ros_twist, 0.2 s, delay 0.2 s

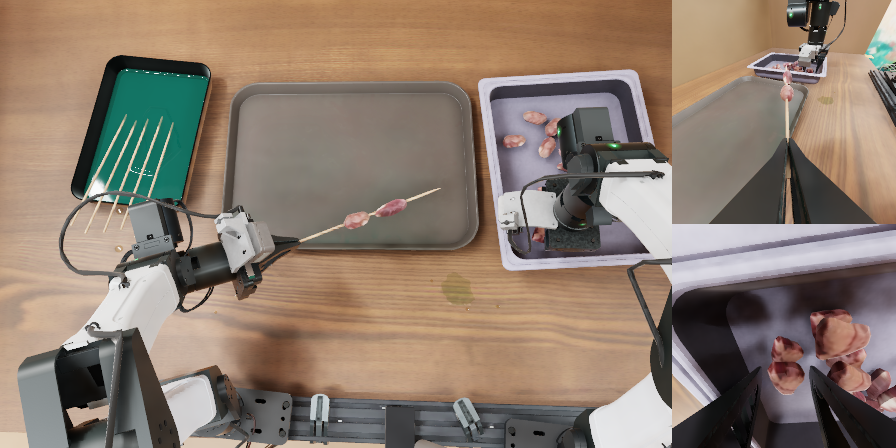R 316 -221 35, 1 -7 -100, 100 5 0, 48. L 236 172 104, 43 -84 -33, -89 -45 0, 3. Camera 32 53 880, 29 7 -95, 11 -99 -4

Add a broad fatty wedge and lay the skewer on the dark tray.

right_twist: {linear: {x: -0.008, y: -0.002, z: -0.005}, angular: {x: -0.01, y: 0.03, z: 0.00}}
right_gripper: {position: 0.037}
left_twist: {linear: {x: 0.000, y: 0.000, z: 0.000}, angular: {x: 0.00, y: 0.00, z: 0.00}}
left_gripper: {position: 0.000}
